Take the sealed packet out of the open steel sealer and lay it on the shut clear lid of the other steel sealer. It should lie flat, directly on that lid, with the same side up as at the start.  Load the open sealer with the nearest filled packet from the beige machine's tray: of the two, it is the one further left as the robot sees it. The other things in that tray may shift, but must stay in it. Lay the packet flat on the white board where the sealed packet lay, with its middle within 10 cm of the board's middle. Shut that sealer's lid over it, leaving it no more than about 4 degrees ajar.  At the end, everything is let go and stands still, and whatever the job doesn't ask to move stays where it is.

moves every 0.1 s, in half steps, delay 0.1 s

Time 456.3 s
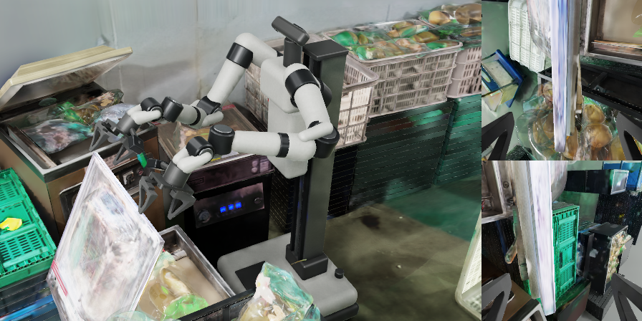C534 R395707573437566460444425464089e467716661 L441707509452582470569557545089e549681557

R498502504
R504496497
R504496497
hold
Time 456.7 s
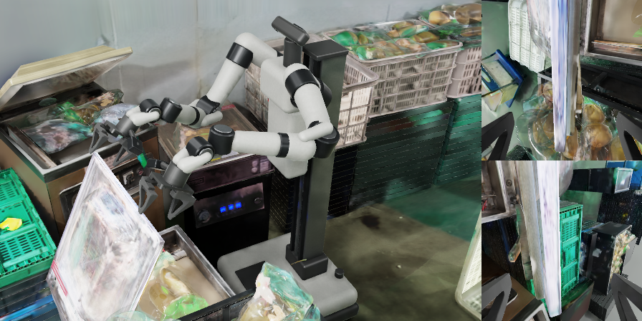C534 R394708573437567461443426464089e467716662 L441707509452582470569557545089e549681557

R501496498
hold
hold
hold
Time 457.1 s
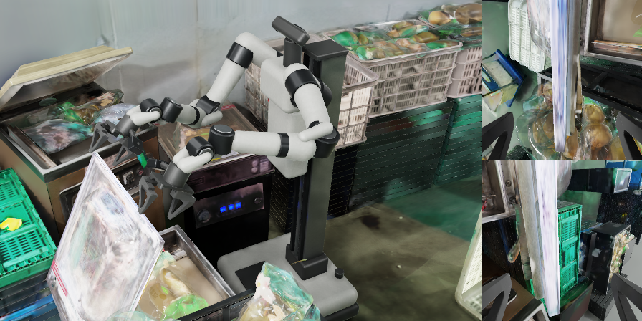C534 R394708573437567460444426464089e467716662 L441707509452582470569557545089e549681557

R498504499 L499506497501500498500
R496510498 L497510496
R493526497502500496500 L493524497502500496500
R489540495 L490536497
R484550492503498495500 L487552496504502495500
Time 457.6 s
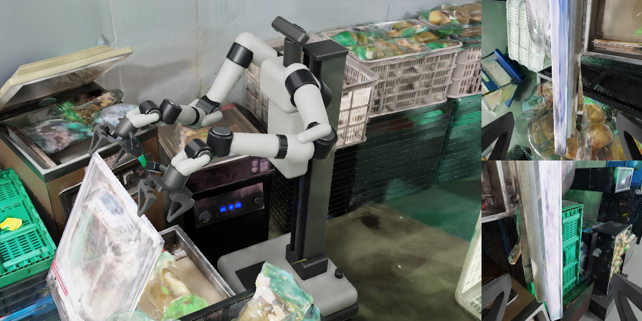C534 R393710573437567461443426464089e467716662 L440709507453583469569556545089e547682557

R482558491503498495500 L483562494504502495500
R485558495503498495500 L489570495505500494500
R493554497 L490566502503502495500
R505542504500500496500 L503548508
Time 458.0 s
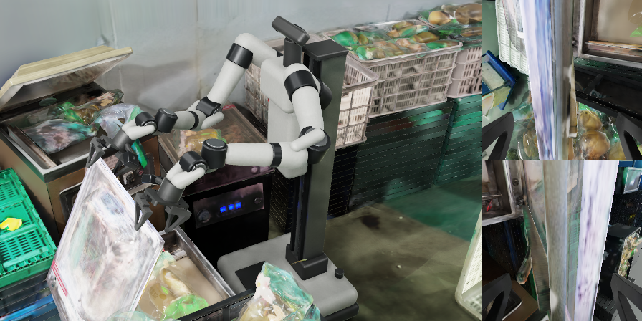C534 R391720572439570462442428462089e468717661 L438718506455585472571553546089e544686558

R517534510 L515536514
R528528516 L529532518
R531526524 L533528518
R533532534 L541534520
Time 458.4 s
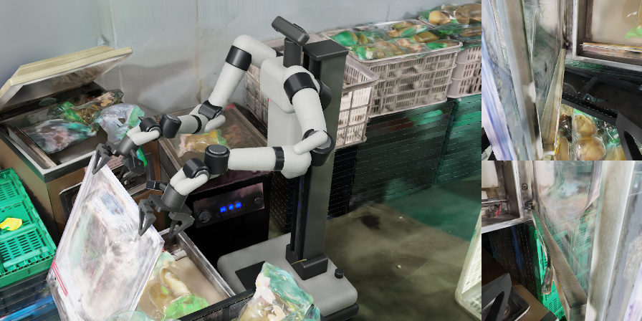C534 R395725573440569461442428463091e469723665 L441724509455584471572554545089e548687557

R543542534 L550542524
R555554538e509542551 L560552527
R560560542e510544558 L565558531503498495500
R564568546504500495500 L568566533503498495500
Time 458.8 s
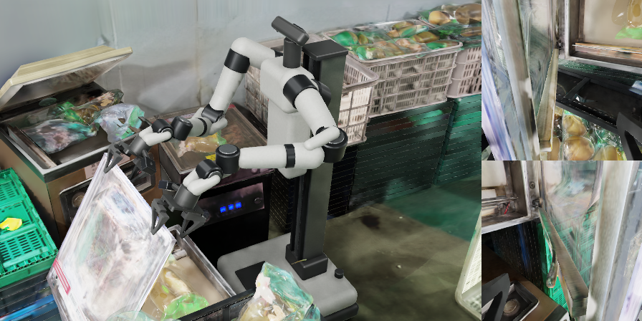C534 R404731580439568461442427463091e471731673 L449729515454584471571554544090e558683557

R568576548504500495500 L572572535503496495500
R570586549503500493500 L576578536503496495500
R571590550503500493500 L577584537503498495500
R568596548506500492500 L579590538503498493500
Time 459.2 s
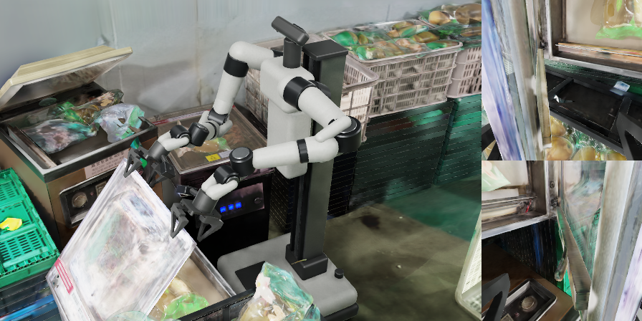C534 R416741588439568460442427463091e476739684 L460740522453583471571555544090e566676558

R568600548507500490500 L578594540506496492500
R564600546507500490500 L575598538507496490500
R562606546508500488500 L575602538507496490500
R560610542509500486500e535524548 L571606537507496490500
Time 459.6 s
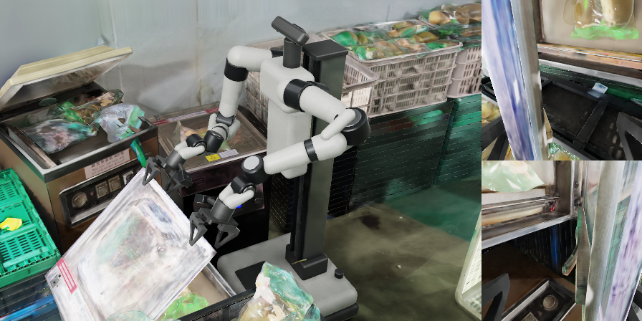C534 R426754594440570461441428463091e482745692 L470752528455584471572554544090e570673560

R557612543511500487500e535520543 L570608538508498488500
R552612540511500487500 L565610536508498488500
R548612539509502486500 L560610536507498490500
R543610534509502486500 L555608533507498490500
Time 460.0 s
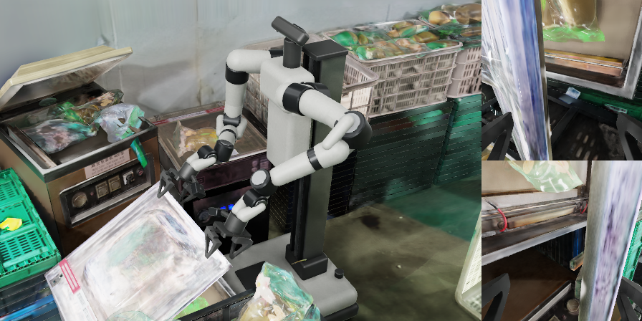C534 R437773601444574464437433460091e489749700 L481771534458587473574550546090e570677560

R541608531509500486500 L551606531507498490500
R534600527508500488500 L544600528506496492500
R531592524507500490500 L540594524506496492500
R525586521507500490500 L534586521506498492500
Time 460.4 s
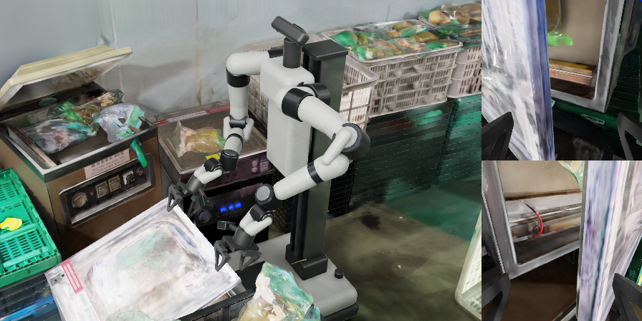C534 R442788604448578466434437459091e494752703 L486786537462589475575546547090e570685559

R523580518506500492500 L531580519505498494500
R519572516506500492500 L527570517504498495500
R518564513506500492500 L523564516504498495500
R515556510505500494500 L520554514504500495500
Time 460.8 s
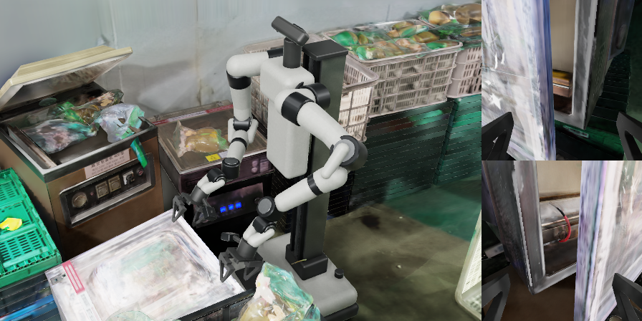C534 R445800607450581468432441457091e498754703 L490799539464590477576543549090e569694559

R514550509503500493500 L518550513
R512542508503500493500 L514542511
R513538506503498495500 L514538513504498497500
R509530504 L513528511
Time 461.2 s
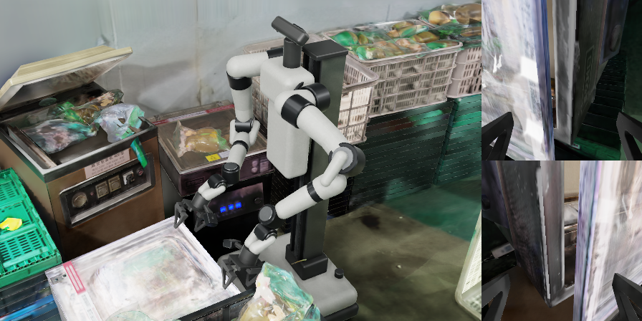C534 R446808608452582470431443456091e500755702 L491807540465591477577542549090e569700560

R509524504 L511522510
R509518504 L511514510
R507514503 L509512509
R507512503 L509510509
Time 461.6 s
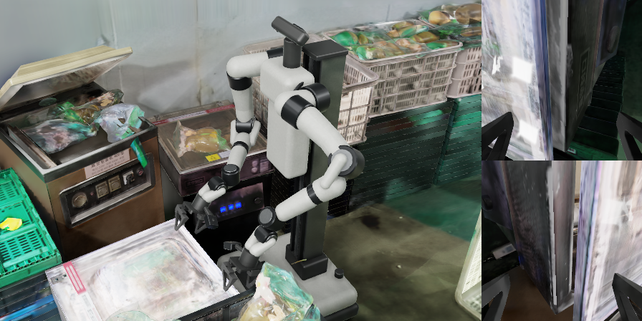C534 R446810608452582470431443455091e501755702 L492808540465591478577541549090e569702560

R507512503 L509510509
R507512503 L509510509
R507510503 L509508509
R505508503 L506506505
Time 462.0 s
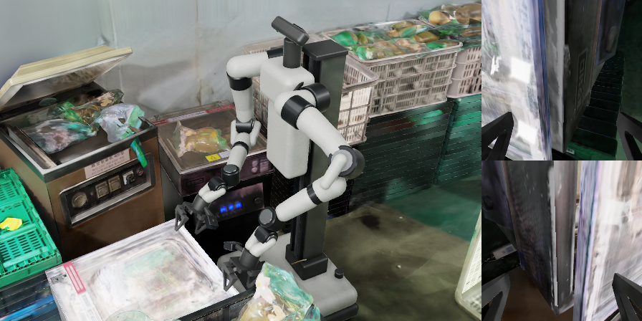C534 R446810608453583470430444455091e501755702 L492809541466591478577541550090e569702560

R504506502 L503502504
R504504502
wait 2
R502494501 L500492500
R502484501 L500484500
R499462502498502504500 L499460497
